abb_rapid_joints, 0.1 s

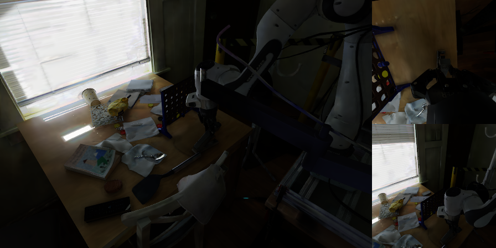R joints 3 17 25 -133 -22 140 -33, 438 222 89, -4 -14 -99, -98 20 1, 31. Camera -19 880 784, 52 -57 -63, -73 -68 1
MoveAbsJ [2.6,16.7,25.5,-132.9,-21.6,140.4,-32.5], vmax, fine, tool0;
g_MoveTo 31.1;

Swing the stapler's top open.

MoveAbsJ [10.9,22.2,23.9,-119.7,-27.7,120.4,-23.0], vmax, fine, tool0;
g_MoveTo 0.0;
